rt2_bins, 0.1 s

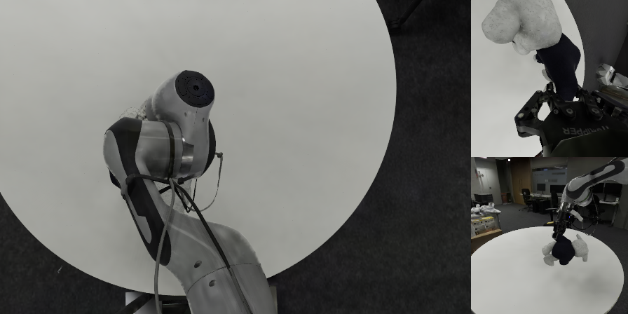R 603 58 235, -7 48 -88, -14 86 48, 50. Camera 419 -162 1243, 13 0 -99, -4 -100 0

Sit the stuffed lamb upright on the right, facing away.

0 127 121 129 115 124 133 228
